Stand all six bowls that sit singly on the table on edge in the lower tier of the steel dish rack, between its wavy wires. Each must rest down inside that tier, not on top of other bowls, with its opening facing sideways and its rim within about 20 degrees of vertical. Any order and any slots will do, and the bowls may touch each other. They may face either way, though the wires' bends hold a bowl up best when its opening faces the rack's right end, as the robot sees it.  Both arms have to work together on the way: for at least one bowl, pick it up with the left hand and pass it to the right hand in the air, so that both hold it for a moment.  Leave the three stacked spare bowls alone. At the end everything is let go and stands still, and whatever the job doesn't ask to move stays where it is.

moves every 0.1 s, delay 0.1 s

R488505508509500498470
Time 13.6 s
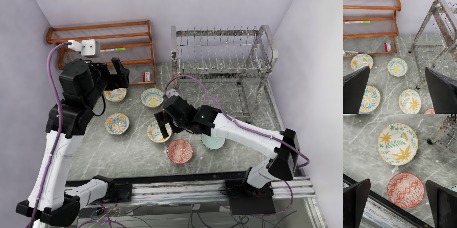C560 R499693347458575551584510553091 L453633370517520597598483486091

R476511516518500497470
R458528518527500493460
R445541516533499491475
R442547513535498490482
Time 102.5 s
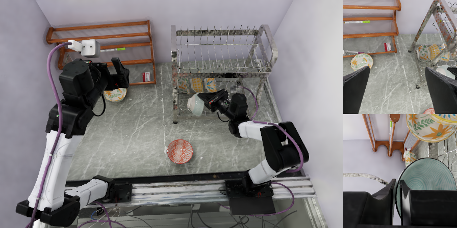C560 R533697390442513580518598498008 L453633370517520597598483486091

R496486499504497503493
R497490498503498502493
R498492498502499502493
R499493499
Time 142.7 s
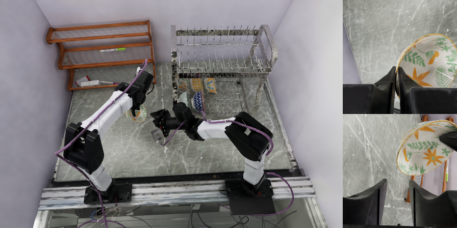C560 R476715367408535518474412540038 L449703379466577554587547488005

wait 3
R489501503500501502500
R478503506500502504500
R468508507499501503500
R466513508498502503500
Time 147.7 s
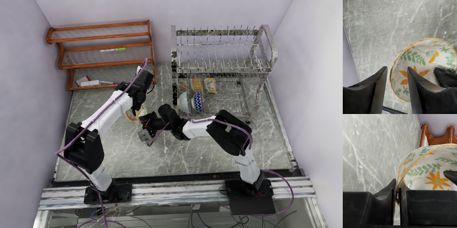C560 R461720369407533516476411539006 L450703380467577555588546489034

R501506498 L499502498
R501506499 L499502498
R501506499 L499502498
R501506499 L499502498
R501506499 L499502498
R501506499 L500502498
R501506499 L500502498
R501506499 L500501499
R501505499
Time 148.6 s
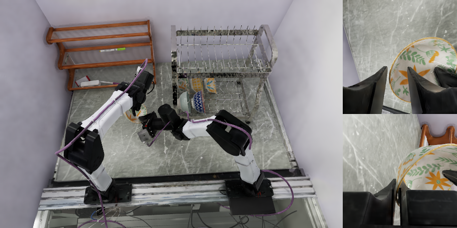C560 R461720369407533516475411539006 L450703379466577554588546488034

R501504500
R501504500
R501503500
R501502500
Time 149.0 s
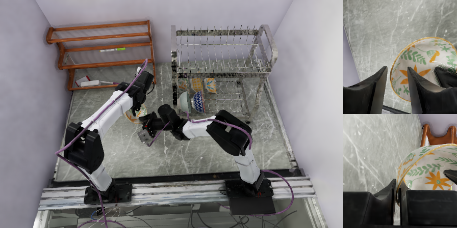C560 R461721369407534516475412540006 L450703379466577554588546488034

R501502500
R501502500
R500502500500500500490 L499494492499498501500
R500502500 L499489485497496502500
R501502500 L502474477498496503500
R501502500 L507459475500496502500
R508502489492501502495 L509441477504496501500
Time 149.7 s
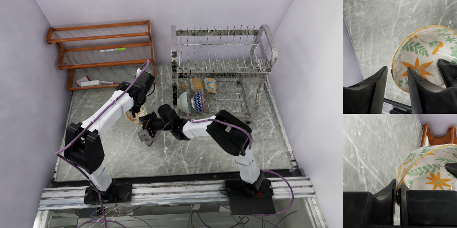C560 R461721369407534516475412540006 L449701375463579550587548488034

R515502478484502505495 L505431477506495501500
R533501461472504507495 L501434480507495501500
R546492449465506510495 L499443483507496500500
R553472446464508515495 L501465489504499499500
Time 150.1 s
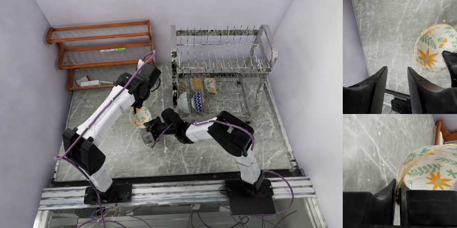C560 R471728359409539512475424560006 L454681370463575555587548493034

R554457450465509520495 L505482497503501498500
R556450457466510523495 L505491500
R559452461466511524495 L505494501502501498500
R565457473464513524495 L505494501502501498500
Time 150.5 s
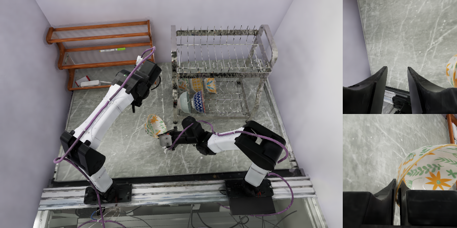C560 R489717343404528509493446584006 L454678369463574555587548494034

R567462481463514524495 L504494501
R568467495461515525495 L504494501
R569472503460516524495 L504494501
R570479511458517522495 L504494501
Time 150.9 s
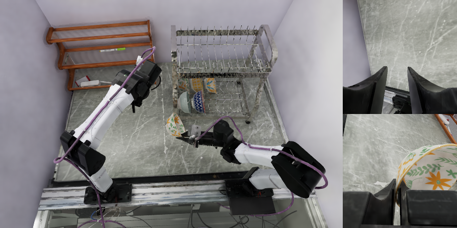C560 R509706341403511519516473595006 L454678369463574555587548494034

R570485514456518521495 L503494501
R569488518455518521495 L502496501
R568495521453518522495 L501498500
R564501524454517521495
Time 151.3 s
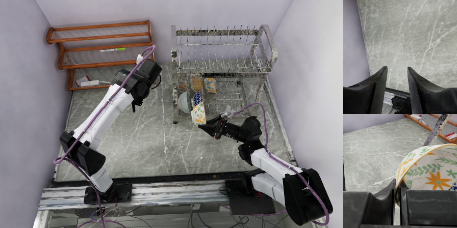C560 R532696351409499541541510591006 L455677370464574557588547494034

R559501526458516522495
R546498524468512518495
R536494523478510514495
R522493516490506507495
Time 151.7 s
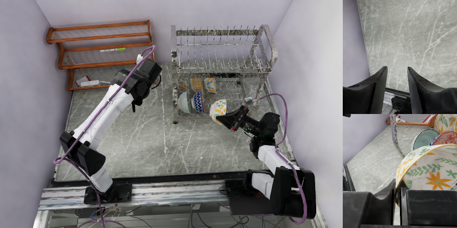C560 R552695361420501560553550569006 L455676370464574557588547494034

R513495512498505502495
R508499507500504500495
R506501506500503500495
R506501506499503500495
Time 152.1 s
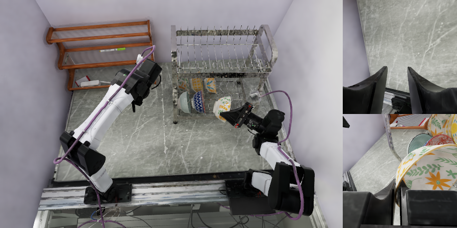C560 R554693363421500561553551568006 L455676370464574557588547494034

R506501506
R506502506499503500495
R506502506499503500495
R505502505
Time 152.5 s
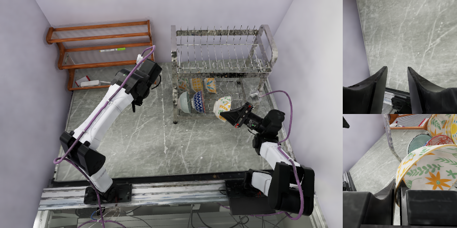C560 R554693363421500561553551568006 L455677370464574557588547494034

R503500504
R502499503
R501499502
R501501501
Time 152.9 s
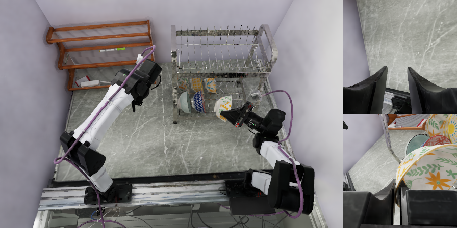C560 R555693364422500562553552567006 L455677370464574557588547494034

R501502501
hold
hold
hold
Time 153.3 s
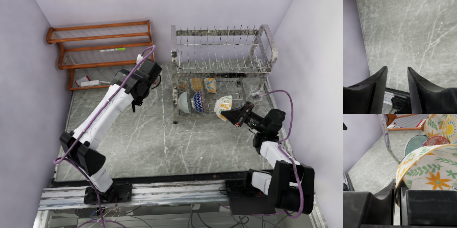C560 R555693364422500563554552566006 L455676370464574557588547494034

hold
R498499514502503502495
R496498529505507504495
R491502542504508506495
R485502546505507508495
R482500547506505508495
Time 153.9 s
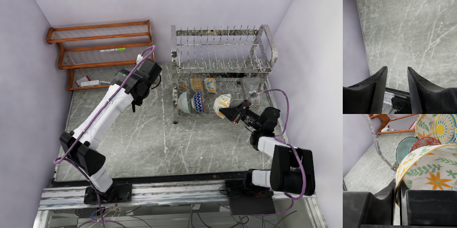C560 R554699372426501567556555561006 L455676370464574557588547494034

R482500546507505508495
R486501536507503504495
R489502526508501500495
R492504512508498498495
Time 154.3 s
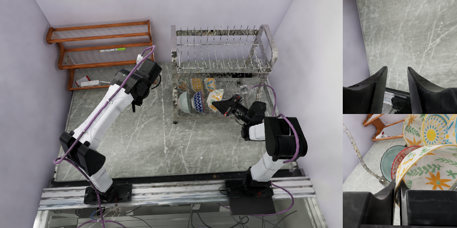C560 R550706385429500570556559558006 L455676370464574557588547494034

R492508503507495496495
R492517496501493493495
R493522492496491490495
R493520491495490487495
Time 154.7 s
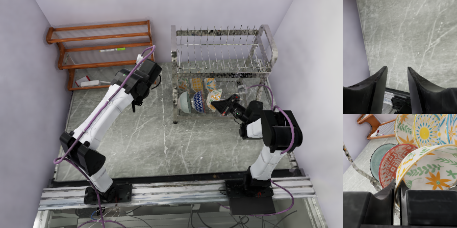C560 R550712388428502570558557558006 L455676370464574557588547494034

R494520490494489485495
R495515489494490486495
R496514489493491486495
R497508492494495492495
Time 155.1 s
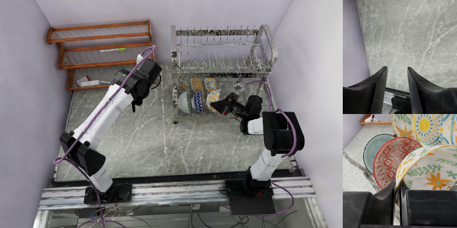C560 R549714388424512564561549563006 L455676370464574557588547494034

R497502496496498496495
R497501496
R497501496
R497501496
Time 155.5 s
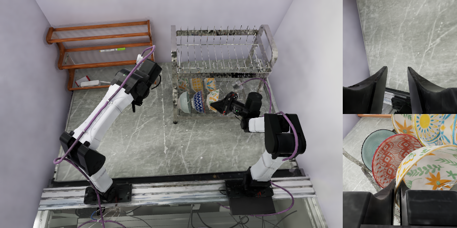C560 R549715388423516562561547563006 L455676370464574557588547494034

R497501496
R497501496
R497501496
R497501496
R498501497
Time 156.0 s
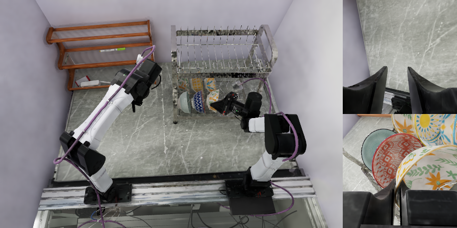C560 R549715388424517562562547563006 L455676370464574557588547494034

R498500497
R498500498
R499500498
R499500498
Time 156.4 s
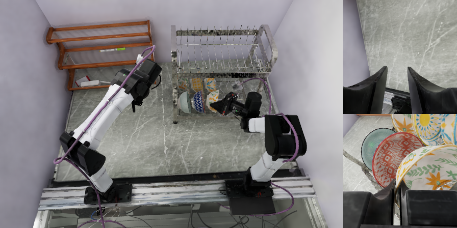C560 R549715388424518563562548562006 L455676370464574557588547494035

R499500498
R499500498
hold
R499500499500500500529
R499499500500499500529
R499500500500499500525
hold
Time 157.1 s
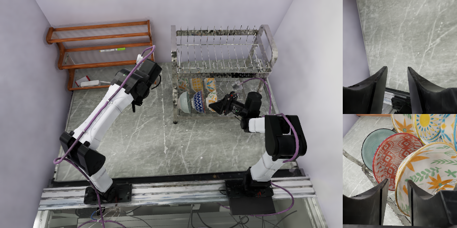C560 R549714388424518563562547562033 L455676370464574557588547494035

hold
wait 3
R506501488499497500500
R512502477498494499500
R523499469498495499500
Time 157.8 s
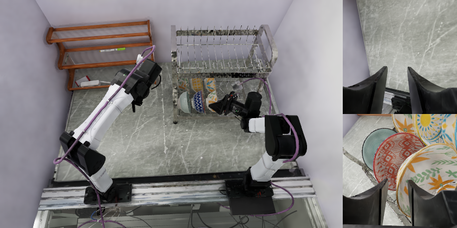C560 R549714387423518561561547563034 L455676370464574557588547494035

R531499464498497500500
R544496463500505498500
R553493463502510496500
R553493463503514495500
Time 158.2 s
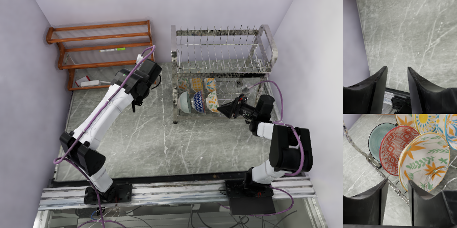C560 R560710380425517564564544563034 L455676370464574557588547494035

R548493465504514495500
R521507466497505500500
R499518468491496506500
R472529467482484514500
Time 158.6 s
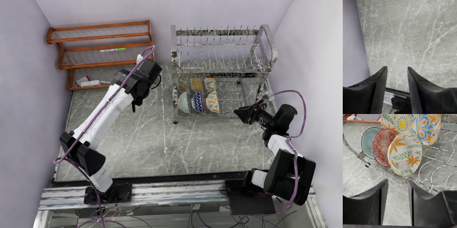C560 R575703372436514576575533557034 L455676370464574557588547494035

R456536464476476521500
R454536467476475520500
R458533469478477517500
R475522479486487511500
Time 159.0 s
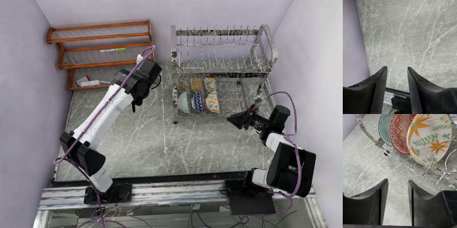C560 R565711365422517560559551563034 L455676370464574557588547494035

R489513489492495505500
R496508494496498503500
R497507494496499502500
R497507494496499502500
